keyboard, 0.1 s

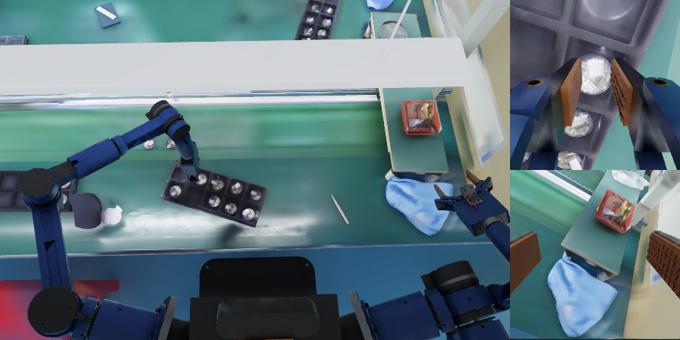R 519 937 351, -5 60 80, 88 -35 32, 75. L -201 1241 485, 0 100 0, 0 0 100, 23. Camera 1295, 0 93 38, 100 0 0

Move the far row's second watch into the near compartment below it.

L> a1 f3 w1 z2
